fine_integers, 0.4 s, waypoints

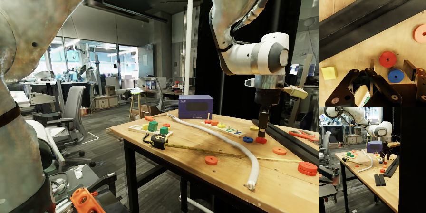R 714 -96 37, 0 0 -100, -97 -24 0, 54. Camera 53 -282 267, 63 75 -21, 76 -64 -2
71391,-9618,3694,-24721,19360,-34,5425

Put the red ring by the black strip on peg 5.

71222,-9558,1427,-24765,19347,22,5371
